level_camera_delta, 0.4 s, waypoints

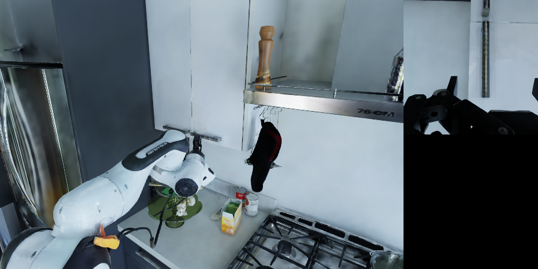R -10 383 963, 10 2 99, 0 -100 2, 90. Camera 912, 0 32 95, 100 0 0

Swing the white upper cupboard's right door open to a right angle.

R505492503501502500500
